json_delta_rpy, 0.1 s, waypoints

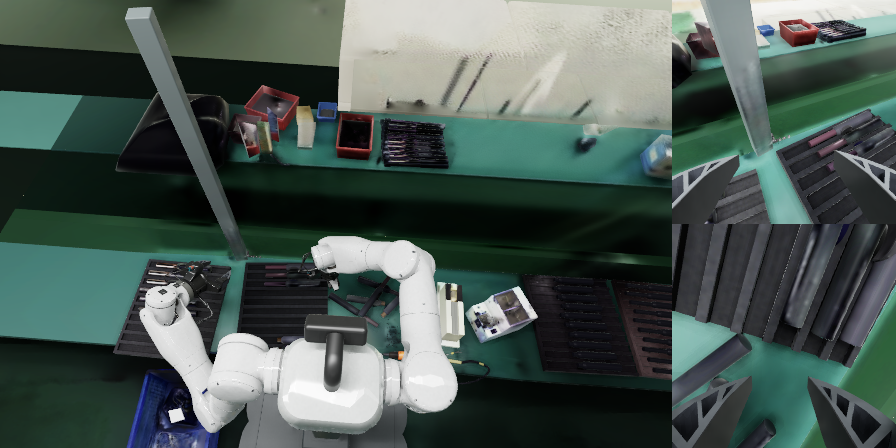R 426 29 89, 10 -2 -99, 91 41 8, 45. L 363 412 235, 76 -31 -57, -37 -93 1, 90. Camera -154 2 1423, 52 2 -85, 7 -100 2

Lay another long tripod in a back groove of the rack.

{"right": {"position": {"x": -30.2, "y": -120.4, "z": 6.9}, "rotation": {"roll": -9.2, "pitch": -0.8, "yaw": 22.0}, "grip": 0.51}}
